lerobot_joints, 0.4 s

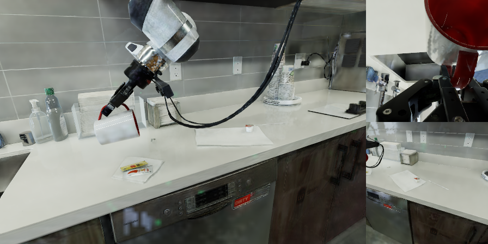R joints -14 27 44 -103 38 145 -89, 631 392 184, 10 73 -68, -99 14 0, 12. Camera 42 398 314, 88 -36 -31, -40 -92 -5
{"j1.pos": -14.4, "j2.pos": 27.5, "j3.pos": 43.6, "j4.pos": -103.3, "j5.pos": 38.3, "j6.pos": 144.8, "j7.pos": -89.4, "grip.pos": 14}

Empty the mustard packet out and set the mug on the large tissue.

{"j1.pos": -3.9, "j2.pos": 21.7, "j3.pos": 25.4, "j4.pos": -93.3, "j5.pos": 1.0, "j6.pos": 120.4, "j7.pos": -64.2, "grip.pos": 0}
